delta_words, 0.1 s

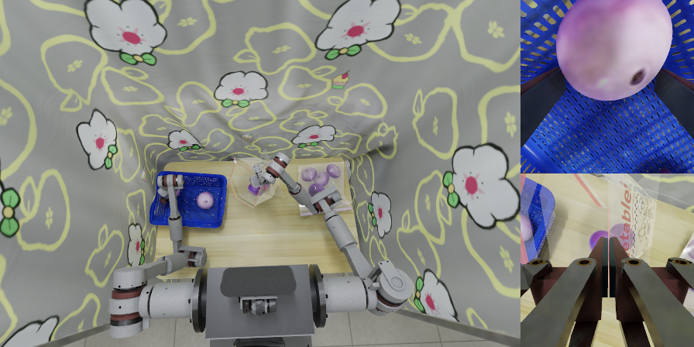R -10 1061 373, -11 94 32, 93 -2 37, 1. L -434 1313 381, -13 98 12, 64 -1 77, 77. Camera 1347, 0 94 35, 100 0 0

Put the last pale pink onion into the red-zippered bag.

R left 2 up 2 away 1 tipaway 1 tipleft 1 close 1 L left 3 down 8 away 3 tipaway 0 close 2
